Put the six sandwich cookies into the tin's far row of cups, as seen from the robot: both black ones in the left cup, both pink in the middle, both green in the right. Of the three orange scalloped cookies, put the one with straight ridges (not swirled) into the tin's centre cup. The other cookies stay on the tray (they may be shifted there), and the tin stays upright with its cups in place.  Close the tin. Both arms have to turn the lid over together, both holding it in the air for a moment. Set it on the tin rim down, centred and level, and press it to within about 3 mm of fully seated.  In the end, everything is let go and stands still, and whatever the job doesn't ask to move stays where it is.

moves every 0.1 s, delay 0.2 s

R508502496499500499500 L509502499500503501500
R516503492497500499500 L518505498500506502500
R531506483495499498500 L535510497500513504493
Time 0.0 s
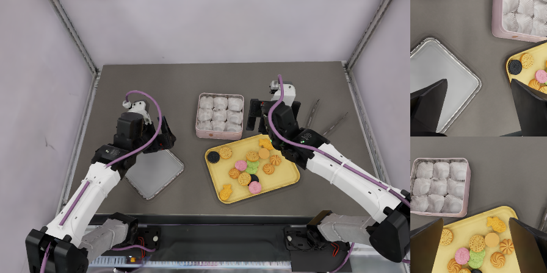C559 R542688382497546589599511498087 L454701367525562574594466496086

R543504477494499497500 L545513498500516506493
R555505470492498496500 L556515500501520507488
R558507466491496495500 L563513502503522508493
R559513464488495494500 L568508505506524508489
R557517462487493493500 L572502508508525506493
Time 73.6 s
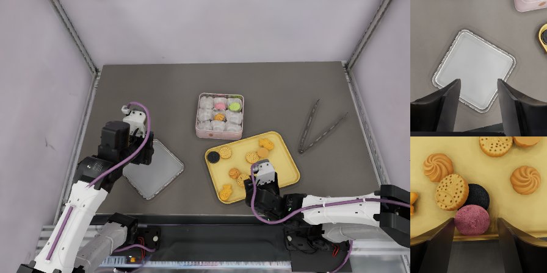C559 R536738340480559578597499525056 L443694356519564574597501475050

R498500501
hold
hold
hold
hold
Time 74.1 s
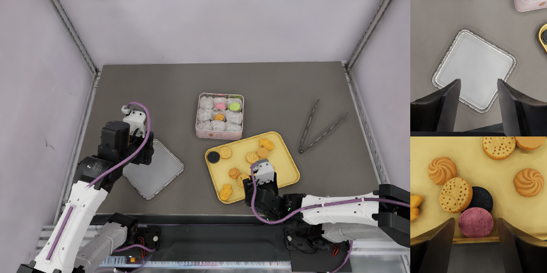C559 R535737341479558579597501525056 L443694356519564574597501475050

hold
R500501500500499499460
R500501500500499499460
R500500500500499499460
R500500499500499500460
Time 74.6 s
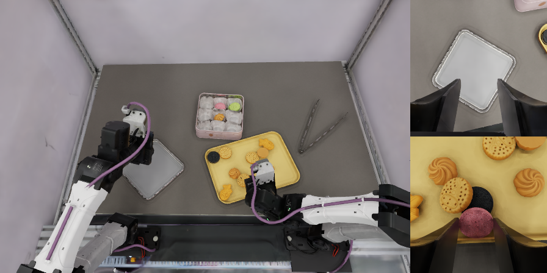C559 R535737341479558579597501525044 L443694356519564574597501475050

R500500499500499500460
R500500499500499500460
R500489500
R500478500
R499458501
R497441502
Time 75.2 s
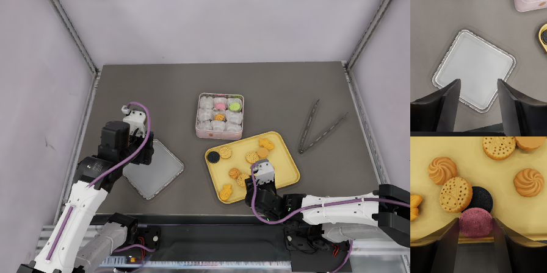C559 R535737341479558579597500526043 L443694356519564574597501475050

R493437518498500499490
R493446532495501496490
R491469550492501493490
R483485559490499493490
R476494564490496495490
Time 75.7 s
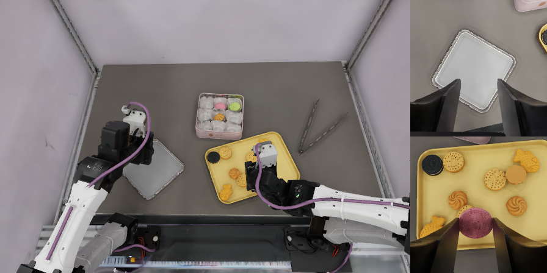C559 R533715349480556581598505521043 L443694356519564574597501475050

R469492567491495499490
R463483572494495503490
R461480575495495505490
R463482575495496504490
R467485573494497503490
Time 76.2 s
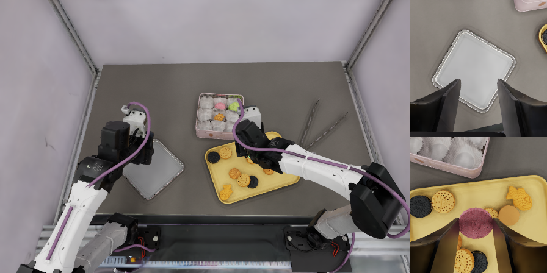C559 R527715375490568573599497517043 L443694356519564574597501475050

R470489570493498501490
R473491568492498501490
R475496566491499500490
R478501564490499499490
R483515553490499499490
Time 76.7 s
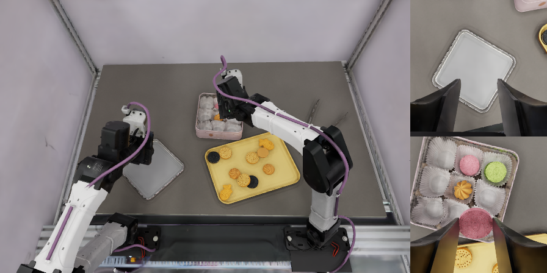C559 R514711407489570570599500515043 L443694356519564574597501475050

R487528541491498499490
R494534521491498498490
R496529511493497499490
R498514504496497500490
R498499502499498502490
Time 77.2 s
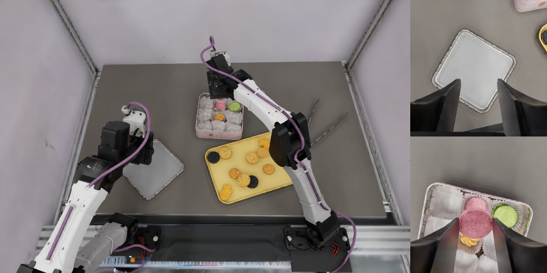C559 R507720428492575565599499514043 L443694356519564574597501475050

R498490503500499503490
R498490503500499504490
R498490503501499504490
R498493503500499503490
R498494502
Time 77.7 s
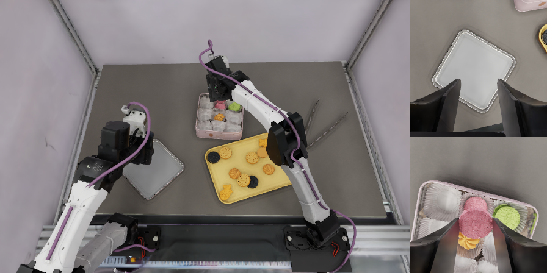C559 R507723428492577563599498515043 L443694356519564574597501475050

R498493502
R498498500
hold
hold
hold
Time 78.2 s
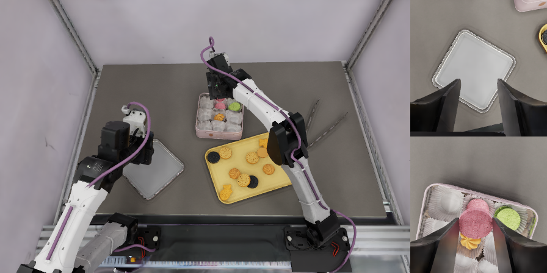C559 R506721429489577563599501516043 L443694356519564574597501475050

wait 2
R501509502
R502515503
R502521503
R503522503
R502518503
R500513504
R499511504
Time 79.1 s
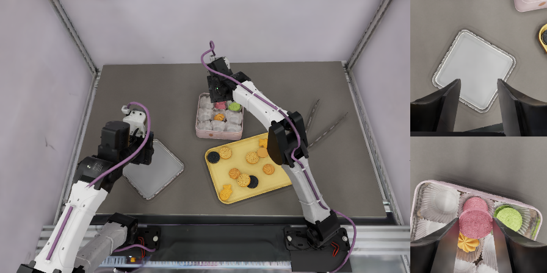C559 R507726428490578562599500516043 L443694356519564574597501475050

R499510503
R499509504
R499510503
R499507503
R500505502
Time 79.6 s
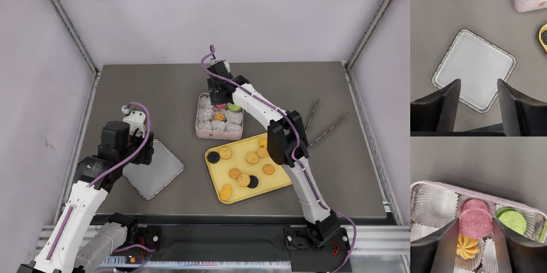C559 R507730429490578562599500516043 L443694356519564574597501475050

R500503502
R500503501
R501503501
R501503501
R501502501
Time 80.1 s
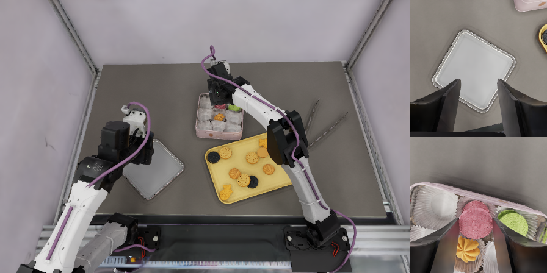C559 R507731429490577563599500516043 L443694356519564574597501475050

hold
R499496502
R500496501
R500497500
R500497500
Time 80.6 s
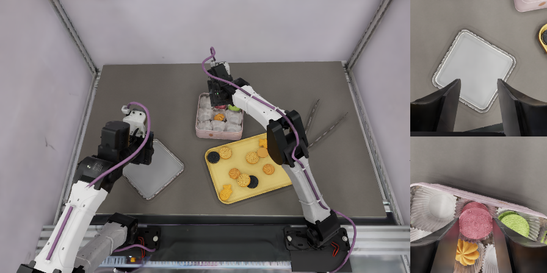C559 R507732429490577563599500516043 L443694356519564574597501475050

R500497499
R500497499500501500514
R500497500500501500508
R500497499500500500507
R500497500
R500497500
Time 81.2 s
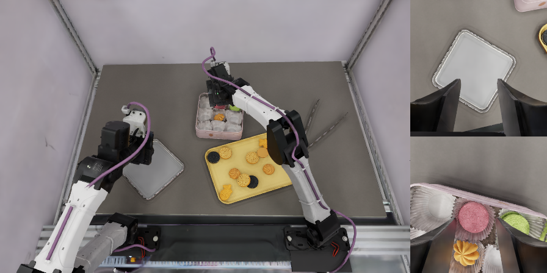C559 R507732429490577563599500516052 L443694356519564574597501475050

R500497500
R500497500
R500486496
R500475494
R499455493
R499435493
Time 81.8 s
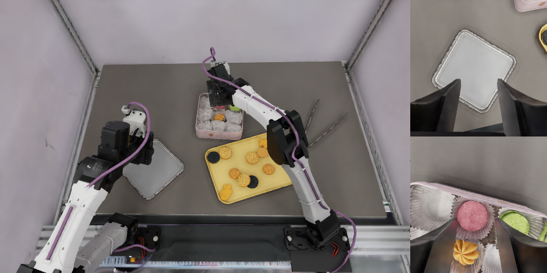C559 R507733429490578562599500516050 L443694356519564574597501475050

R505437475503492503500
R513454454503483502500
R520484429502473501500
R512489431506466505500
R506493437510462508505
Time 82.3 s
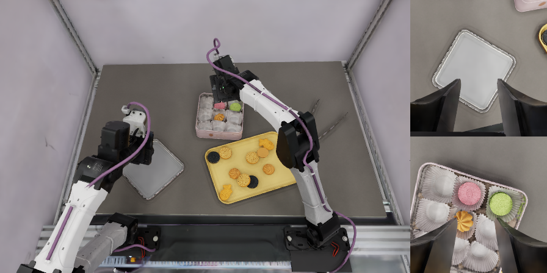C559 R512718419487579560597499523050 L443694356519564574597501475050

R503496439511460509505
R504499439511460509505
R506500436511460509500
R506500434510459509500
R506501431509459509500
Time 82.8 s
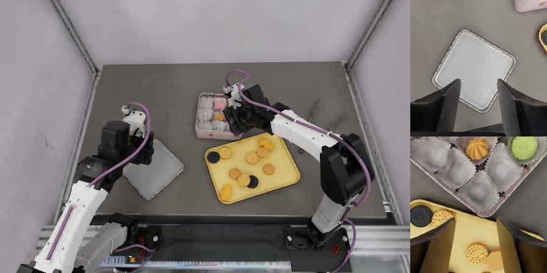C559 R521719388460577550580503560055 L443694356519564574597501475050

R507504429508458508505
R508509426507457508505
R508517431506463506500
R508526434503470505500
R505529447500479503500
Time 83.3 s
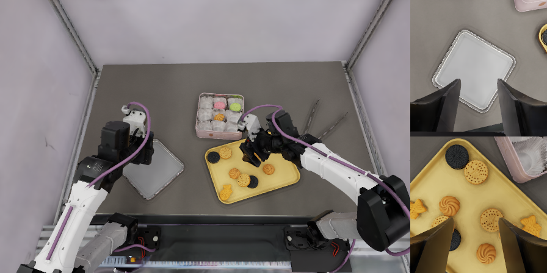C559 R527719363435568534547501588060 L443694356519564574597501475050

R503529460498486502500
R498519477498491502500
R495512487498494502500
R494505493499495503500
R494504494499496503500
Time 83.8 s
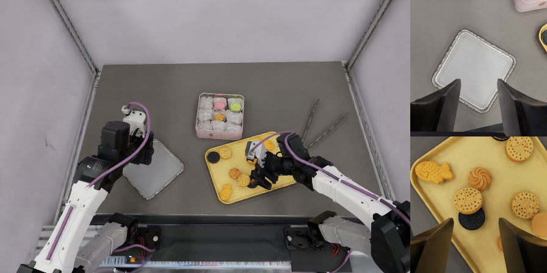C559 R531727347429567523530500595060 L443694356519564574597501475050

R494504494499496502500
R494505493499496502500
R495505493498496502500
R497504495498497501500
R498503497
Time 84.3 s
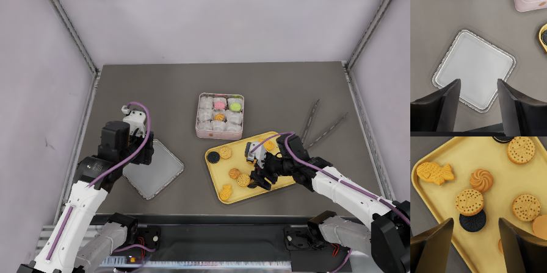C559 R530727347428565522529500596060 L443694356519564574597501475050

R499503499
R500502500
hold
hold
hold
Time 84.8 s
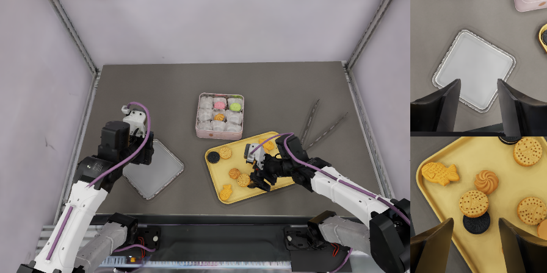C559 R530728346426565519527501596060 L443694356519564574597501475050

hold
R501508500
R501515500
R501520500
R501517501
R500512503
R499508505503500502500
R499508504503500502500
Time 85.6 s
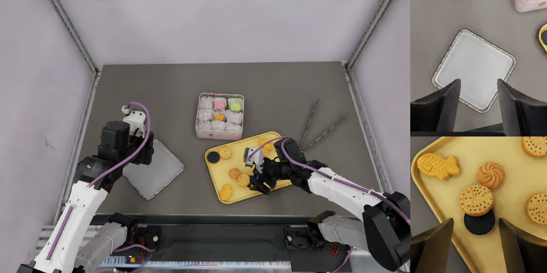C559 R530734345427567518526503596060 L443694356519564574597501475050

R499508503
R499508503
R499508503
R500505503
R500502502
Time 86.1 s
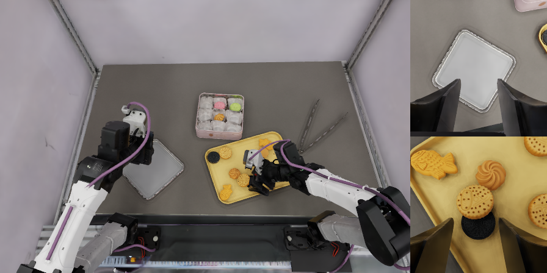C559 R530737345427566518526502597060 L443694356519564574597501475050

R500499502
hold
hold
hold
R501500501500501500460
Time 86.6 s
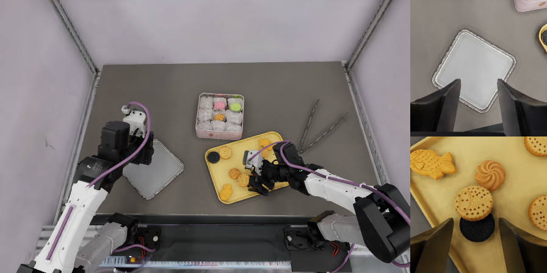C559 R529738345426565519525501597060 L443694356519564574597501475050

R501500501500501500460
R500499501500501500460
R501500501500501500460
R501500501500501500460
R500500501500501500460
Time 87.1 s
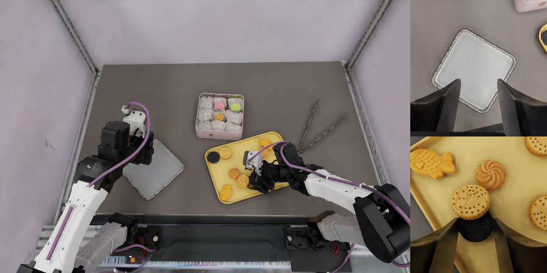C559 R529738345426565519525501597045 L443694356519564574597501475050

R508496500
R515492499
R519483498
R518477493
R511462492498497499490
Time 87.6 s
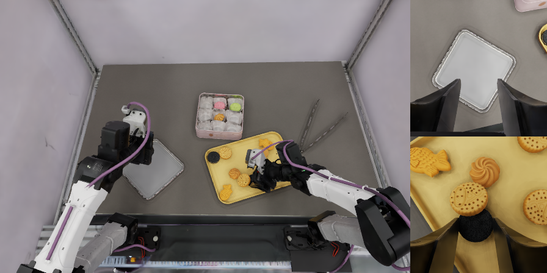C559 R532737347426564522528500596045 L443694356519564574597501475050

R506446495498496499490
R494442513498500499490
R486449526496504499490
R476471542494509499490
R469488554492513498490
